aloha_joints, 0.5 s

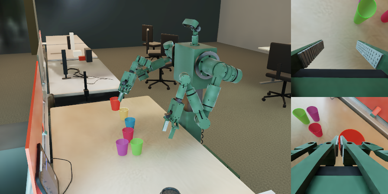R joints 158 -86 25 93 40 -82 -152, 551 -65 229, 53 38 -76, 70 -70 13, 4. L joints -110 -87 109 -138 -6 139 -22, 398 428 163, 29 -1 -96, -3 -100 0, 85. Camera 983 1680 902, -32 -88 -34, -94 34 0
[-1.914, -1.519, 1.910, -2.407, -0.112, 2.425, -0.391, 1.00, 2.754, -1.498, 0.432, 1.630, 0.703, -1.432, -2.646, 0.05]

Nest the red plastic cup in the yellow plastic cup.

[-1.914, -1.519, 1.910, -2.407, -0.112, 2.425, -0.391, 1.00, 2.644, -1.433, 0.411, 1.810, 0.570, -1.554, -2.490, 0.00]
